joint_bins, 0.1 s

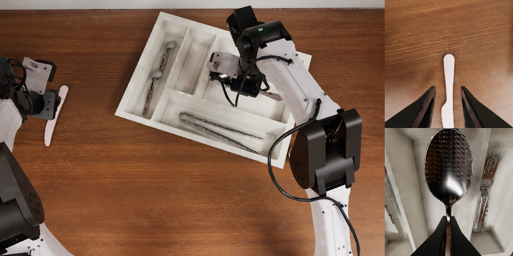R joints 18 137 124 -70 5 -53, 473 -109 74, 11 -5 -99, 93 -34 12, 6. L joints 21 114 76 -25 16 31, 449 380 59, 49 -11 -86, -21 -98 0, 35. Camera 59 51 903, 34 -3 -94, -2 -100 2

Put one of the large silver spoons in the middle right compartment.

128 130 122 135 128 128 0 128 131 125 136 128 127 98
